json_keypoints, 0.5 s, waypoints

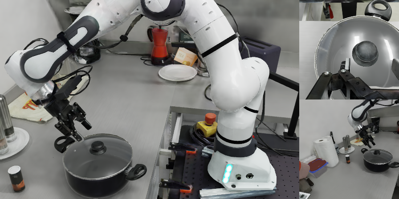R 492 32 193, -65 1 -76, 1 100 0, 69. Camera 112 862 834, 16 -85 -50, -98 -18 0
{"arm": {"points": [569.8, 31.6, 284.1, 491.2, -12.0, 193.0, 492.0, 76.9, 193.1]}}

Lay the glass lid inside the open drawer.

{"arm": {"points": [530.9, 32.5, 240.4, 453.1, -10.4, 148.5, 453.8, 77.6, 148.9]}}
